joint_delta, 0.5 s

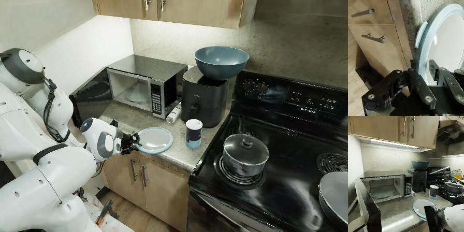R joints -99 -41 133 -157 16 207 142, 470 111 15, 60 -21 -77, 73 -26 64, 30. Camera -117 -436 771, 71 39 -58, 48 -88 0

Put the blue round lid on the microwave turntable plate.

R501496499501505503501471
